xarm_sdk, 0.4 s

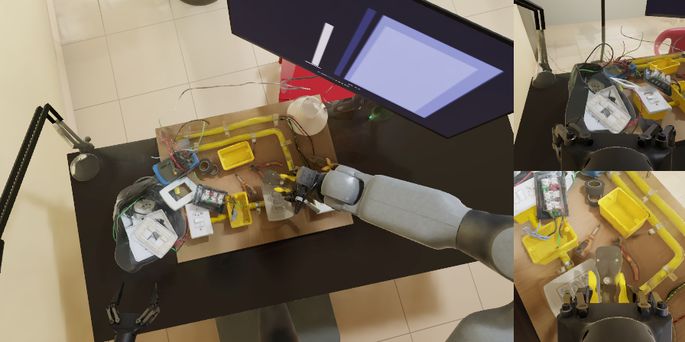R 480 -140 106, 19 31 -93, 84 -55 -1, 58. L 306 329 174, 80 -23 -56, -28 -96 0, 89. Camera 414 -28 1111, 13 -4 -99, -25 -97 0
right.set_servo_cartesian([479.6, -140.2, 105.8, -179.3, -21.0, 56.5])
right.set_gripper_position(551)
left.set_servo_cartesian([306.3, 329.0, 174.1, -179.5, -56.2, -16.7])
left.set_gripper_position(850)

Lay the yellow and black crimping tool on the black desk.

right.set_servo_cartesian([363.9, -145.2, 107.6, -178.7, -23.4, 70.7])
right.set_gripper_position(159)
